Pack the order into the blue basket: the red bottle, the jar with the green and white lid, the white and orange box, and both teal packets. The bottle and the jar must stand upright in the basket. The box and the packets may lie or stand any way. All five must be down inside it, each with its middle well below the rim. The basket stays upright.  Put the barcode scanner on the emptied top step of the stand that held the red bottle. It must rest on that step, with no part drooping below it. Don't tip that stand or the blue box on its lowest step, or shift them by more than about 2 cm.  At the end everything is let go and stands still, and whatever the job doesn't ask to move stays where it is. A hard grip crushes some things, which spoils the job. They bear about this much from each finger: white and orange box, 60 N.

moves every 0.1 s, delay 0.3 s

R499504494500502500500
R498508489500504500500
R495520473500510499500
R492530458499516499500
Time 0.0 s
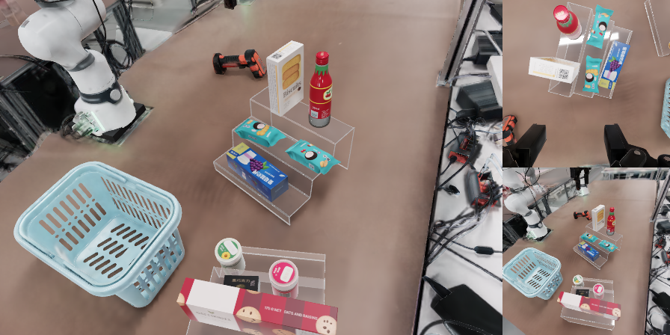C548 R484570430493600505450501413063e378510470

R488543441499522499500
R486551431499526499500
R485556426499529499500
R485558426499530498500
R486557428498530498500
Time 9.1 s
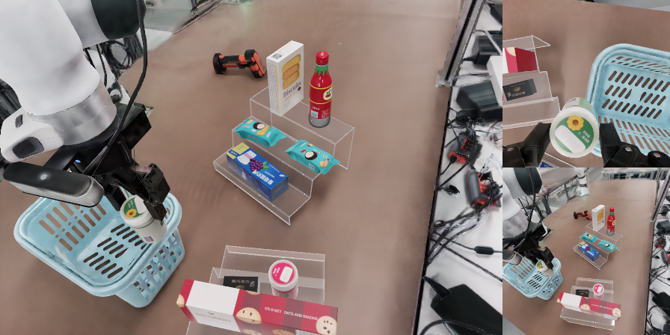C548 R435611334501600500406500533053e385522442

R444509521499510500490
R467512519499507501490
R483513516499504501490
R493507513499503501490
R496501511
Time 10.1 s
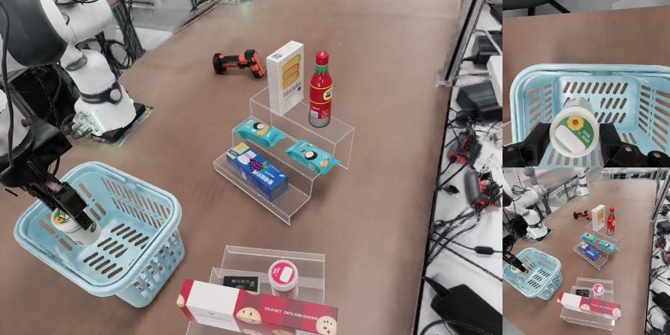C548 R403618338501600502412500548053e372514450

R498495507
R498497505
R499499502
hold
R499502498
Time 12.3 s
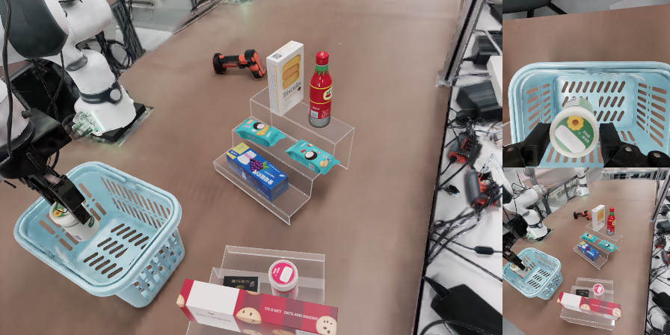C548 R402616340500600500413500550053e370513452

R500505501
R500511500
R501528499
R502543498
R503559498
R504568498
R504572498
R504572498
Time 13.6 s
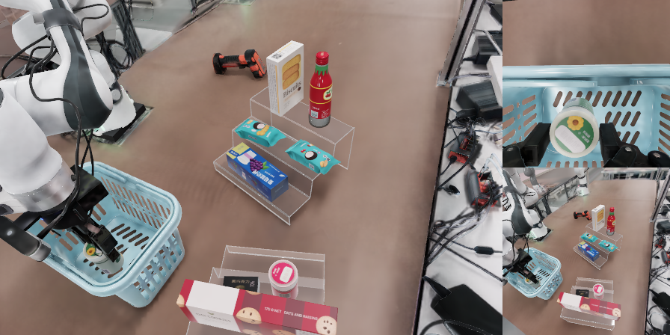C548 R403649337498600500414498550053e380521440

R503521500499499497490
R503515500499499497490
R503512501500500496490
R502508502500500496490
R501505501500500497490
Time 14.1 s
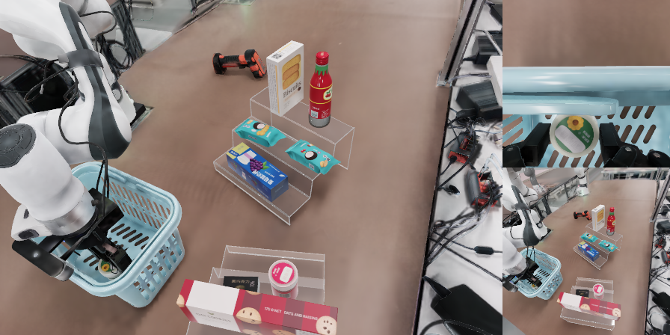C548 R403663337497600500413497550053e385527434

R501503501500500497490
R502501501500500497490
R502501501500500497514
R502502501500500497500
R501501503500500497511
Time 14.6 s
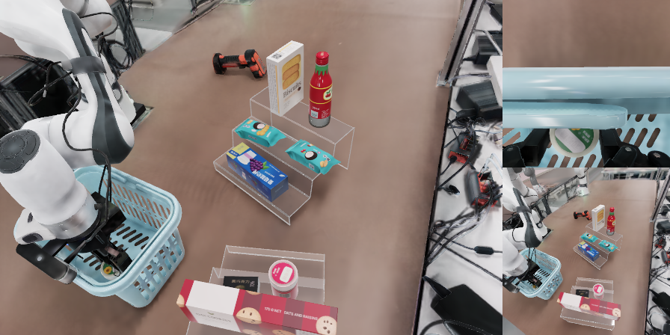C548 R403665337497600500413498550053e386528433

R501501505500500498507
R500501505
R500500506
R500500506
R500500506
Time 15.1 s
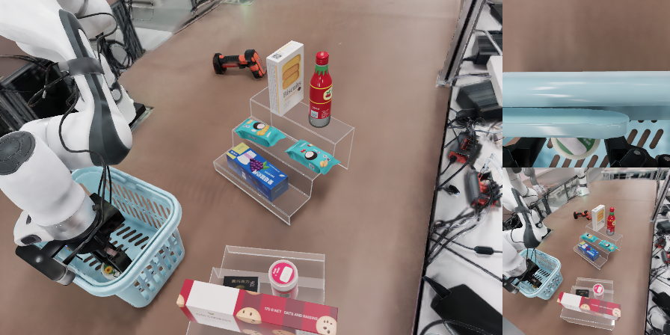C548 R404666336499600500413500550064e385528432

R499500506
R499500505
R500498504
R500497503
R501497502
R501497502
R500498501
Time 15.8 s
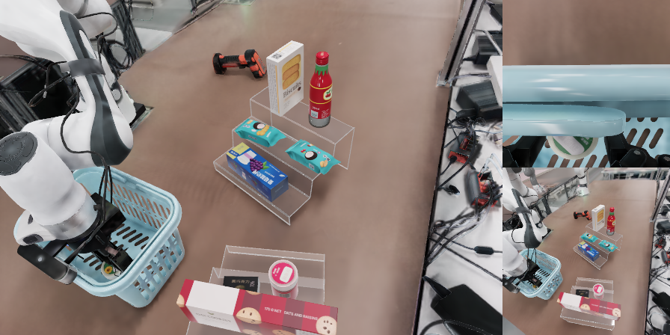C548 R404667337500600500413500550064e385528432

hold
hold
hold
hold
R500494499
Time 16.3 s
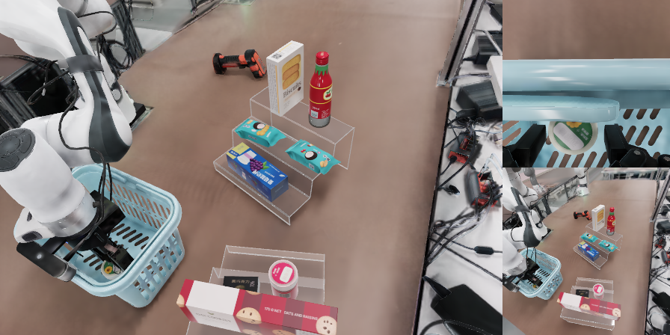C548 R404666338500600500413500550064e384527434

R500487499
R500466499
R499448500
R497425502
R496409503
R498401505
R500400508501502502500
R514412521501503503500
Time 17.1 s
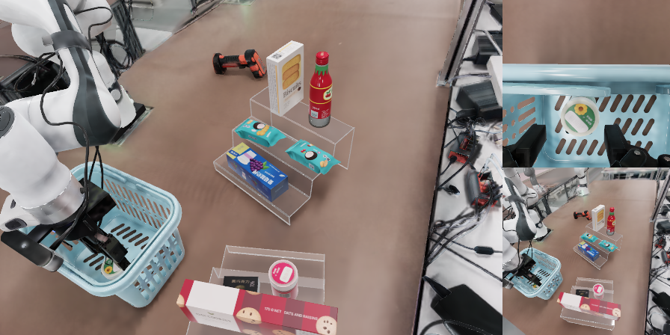C548 R405652337502600499413502548064e380522439

R526425533501505504500
R542445548501506504500
R552460557501506504500
R557471564501506504500
R556476566501507504500
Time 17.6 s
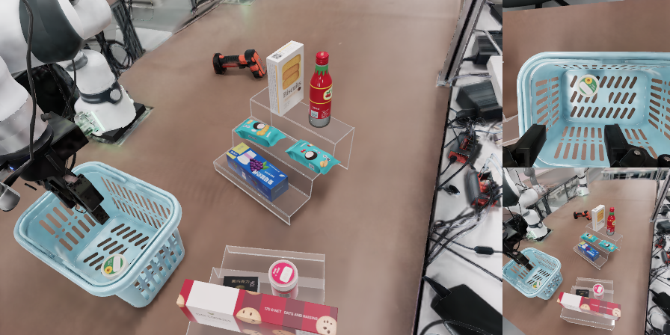C548 R412615344504600499413504549064e370512454

R554478566501507504500
R552478565500508504500
R552479564500508504500
R552481563500508504500
R553483562500508504500
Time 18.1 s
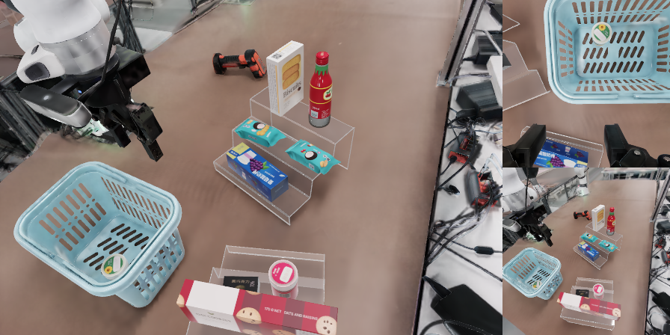C548 R438604369504600500415503553064e366509465

R554484561499508504500
R555485559499508504500
R557485558499508504500
R559487556499508504500
R562489555500508504500
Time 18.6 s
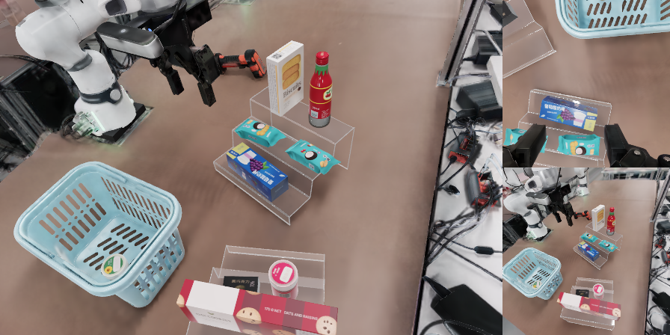C548 R462598396504600501418503557064e366508470

R565492554500509504500
R568496554500509504500
R567499551500509504500
R564500548500508505500
R551511533500507505500
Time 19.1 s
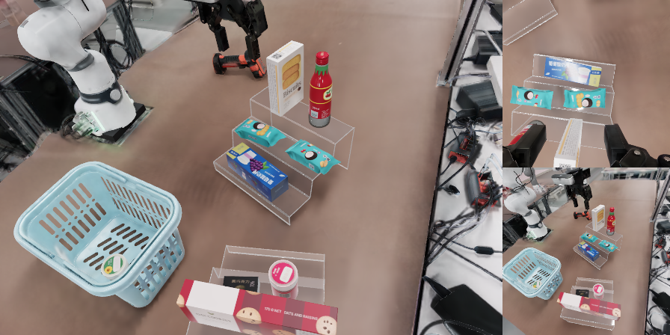C548 R485592422504600500422503562064e372509472

R540522520500506504500
R524526504499506504500
R515526494499505504500
R510517490498504502500
R509509490498504502500
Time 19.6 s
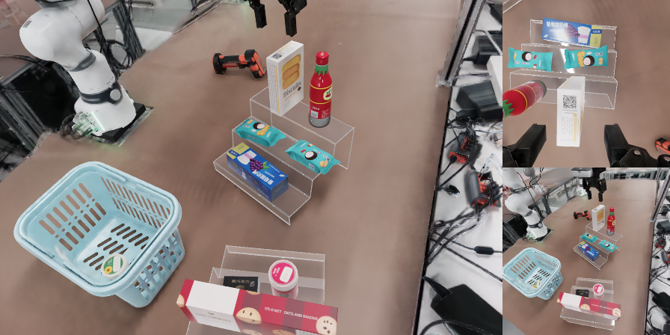C548 R501594439503600501424501565064e382511471

R508504491498504501500
R507502491498504501500
R507503491498504501500
R506503491498504501500
R506504492498503501500
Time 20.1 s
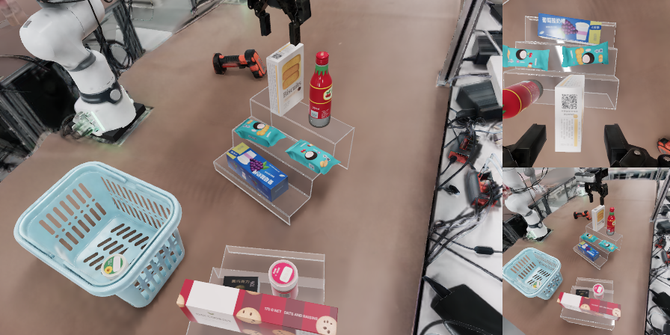C548 R502599439501600502424500565063e386513470

R505504495
R504503498
R502501500
hold
R498498501
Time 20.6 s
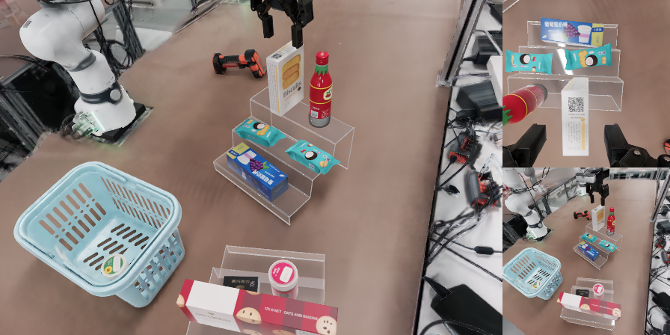C548 R503600437501600500426500568063e387513470

R497498501
R497499501
R497499501
R497499501
R497499501
R497499501
R497499501
R497499501
R497499501
R497499501
R498500500
hold
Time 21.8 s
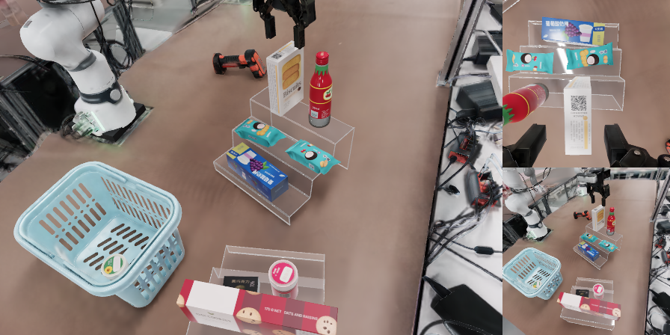C548 R504600437500600500427501568063e388514469

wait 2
R500508500
R502515500
R503526499500500500494
R506535499500500499494
R508534498500500499495
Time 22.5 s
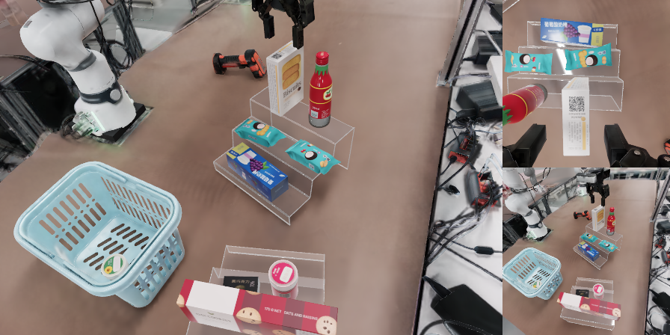C548 R503600437500600500427500568063e388514469

R509530498
R509520497
R510511497
R510505497499500498460
R510503497499500497460
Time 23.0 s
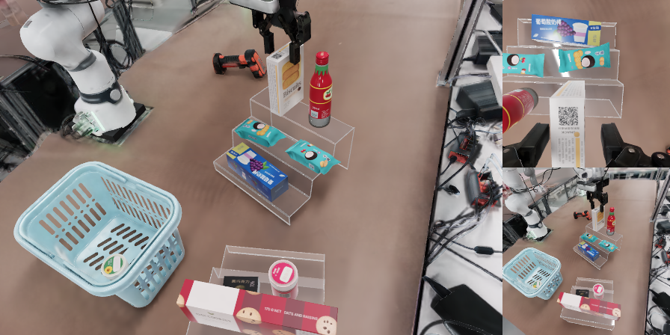C548 R502611437498600501427498568057e389514469

R510502497499500497460
R509502498499500498460
R506502498500500499460
R505503499500500499466
R504497500500500500470
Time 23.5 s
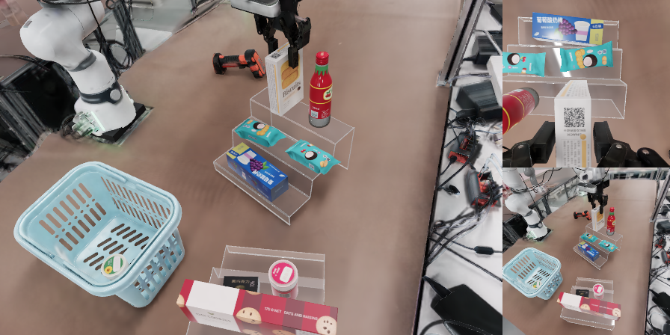C548 R503611437499600500426499568037e389514469

R504490500500500500470
R501471496500500500470
R498452493
R479446474500498500490
R461447456500497500490
R445458441500495500490
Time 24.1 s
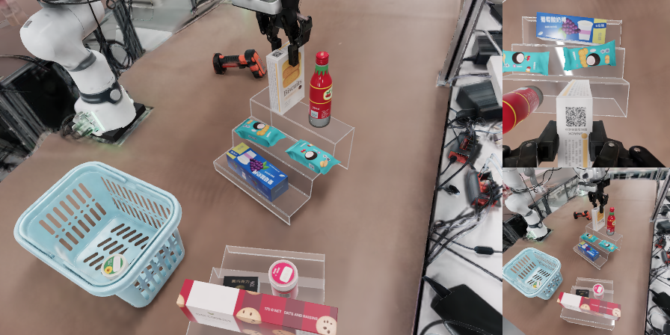C548 R504608436500600500427500568030e389514469

R436468433501494500490
R432479433501494500490
R432486437501494500490
R433490441502493500490
R434492443502493500490
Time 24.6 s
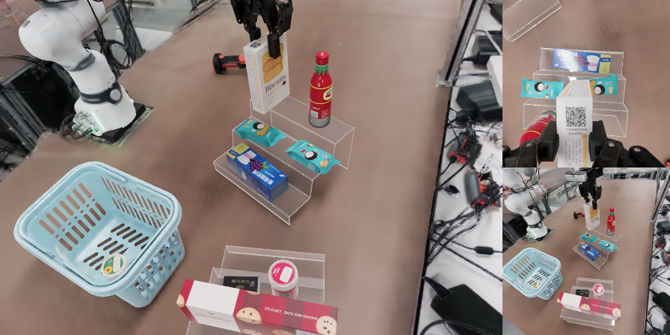C548 R491593416501600498425503566030e381511468

R435493442502493500490
R436494442501493499490
R437495441501493499490
R439496441501493499490
R441497440501493498490
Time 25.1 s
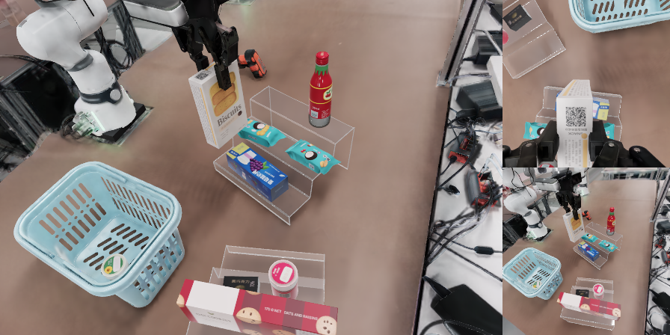C548 R467590389501600497421503562030e372510467

R443498438501493498490
R447500436501493498490
R450502432501493497490
R456504433501493497490
R460505434500493498490
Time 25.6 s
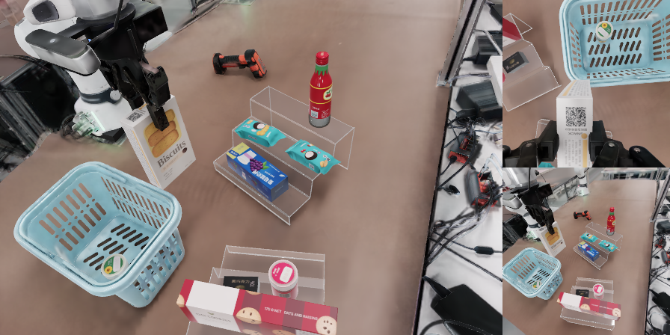C548 R441590364501600497418502557030e369510463

R471510446500494498490
R481515456500495498490
R495516472501496498490
R503515483501497498490
R508507490500497498490
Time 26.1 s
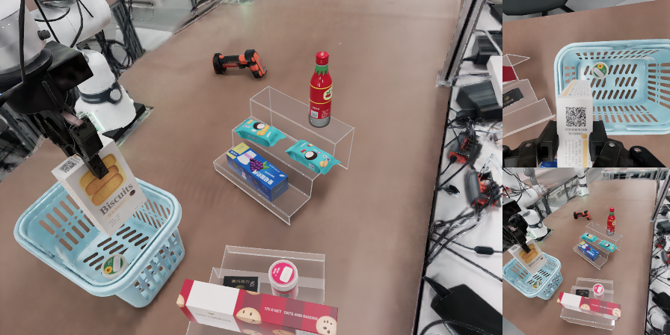C548 R420593343502600497415503552030e371512455

R509501493500498498490
R508496495500498497490
R508495496500498497490
R507495496500498497490
R507495496500498498490
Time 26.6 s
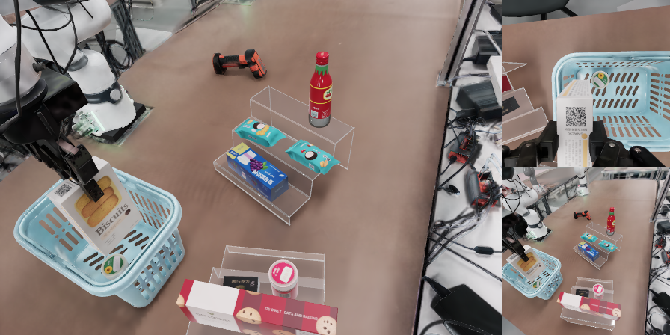C548 R418599338501600498414502551030e373514451

R505496496
R503498497
R502500499
hold
hold
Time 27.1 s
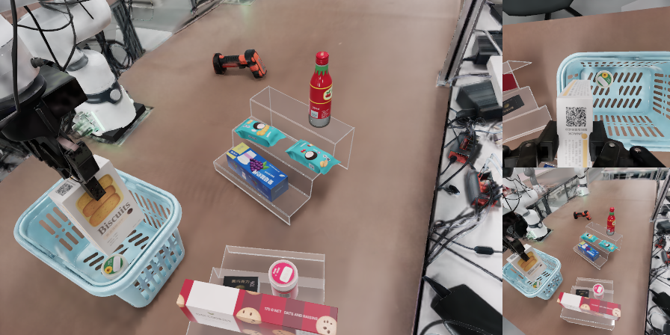C548 R420597337503600497413504550030e373514451

hold
R499499502
R499499502
R499499502
R499500502
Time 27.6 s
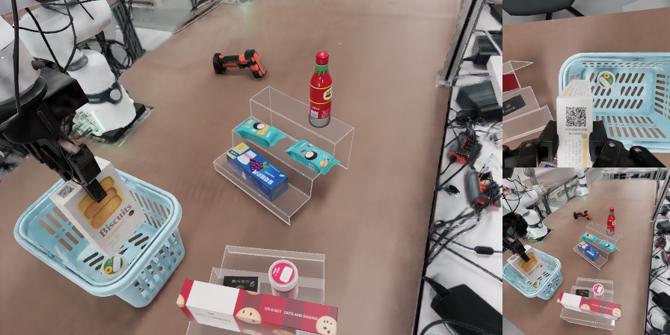C548 R420598336504600497413504549030e374514450

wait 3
R499505500
R499511500
R499528499
R500544498
R500559496
